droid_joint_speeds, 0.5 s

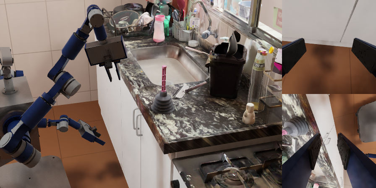R joints 38 101 139 -25 -52 130 102, 474 -268 169, 26 6 -96, -91 35 -23, 29. L joints -77 -90 103 -98 20 41 -22, 567 390 -583, 73 2 -68, 2 -100 -2, 86. Torso joints 157. Base. Camera 19 -1743 903, 32 82 -47, 93 -36 0

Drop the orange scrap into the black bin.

[0.00, 0.00, 0.00, 0.00, 0.00, 0.00, 0.00, 0.67, 0.00, 0.00, 0.00, 0.00, 0.00, 0.00, 0.00, 0.00, 0.000, 0.048, 0.015, 0.098]
